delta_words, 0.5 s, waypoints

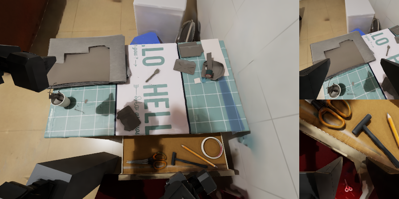R 114 560 -132, -4 96 29, 85 -12 51, 39. L -261 247 187, 20 66 73, 96 2 -28, 86. Camera 519, 0 95 32, 100 0 0

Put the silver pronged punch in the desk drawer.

R right 38 down 13 near 24 tipaway 4 cw 20 tipleft 6 open 1 L right 0 tipaway 0
